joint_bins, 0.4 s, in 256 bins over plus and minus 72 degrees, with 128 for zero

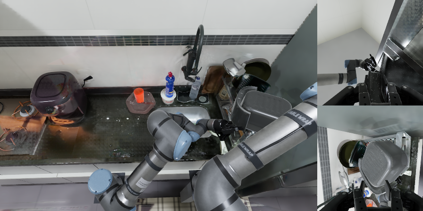R joints -153 -67 -85 -99 124 32, 168 -581 573, 62 0 -78, -78 0 -62, 47. L joints -139 -145 -87 -43 -49 -92, 226 -458 304, -46 -48 75, 63 -77 -10, 32. Camera -158 13 1083, 56 -3 -83, -3 -100 1

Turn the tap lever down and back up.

128 128 128 128 128 128 135 128 127 128 128 128 128 0
